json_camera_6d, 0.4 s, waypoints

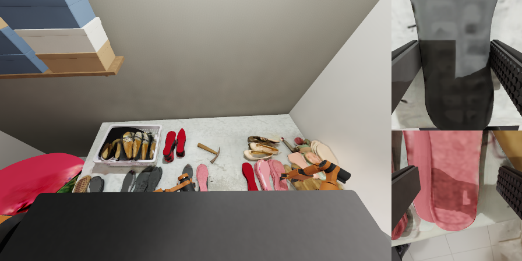R 623 340 917, 0 54 84, 98 16 -10, 65. L -64 394 929, -1 51 86, 100 -2 3, 57. Base. Camera 1016, 0 -60 -80
{"right": {"position": [0.623, 0.340, 0.917], "rotation": [0.190, -0.829, 0.526, 0.982, 0.159, -0.105], "gripper": 0.065}, "left": {"position": [-0.064, 0.394, 0.929], "rotation": [-0.033, -0.859, 0.511, 0.999, -0.023, 0.025], "gripper": 0.057}, "base": [0.000, 0.000, 0.000]}

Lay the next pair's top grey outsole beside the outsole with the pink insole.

{"right": {"position": [0.621, 0.347, 0.922], "rotation": [0.188, -0.830, 0.526, 0.982, 0.157, -0.104], "gripper": 0.067}, "left": {"position": [-0.061, 0.396, 0.933], "rotation": [-0.033, -0.859, 0.511, 0.999, -0.023, 0.025], "gripper": 0.051}, "base": [0.000, 0.000, 0.000]}
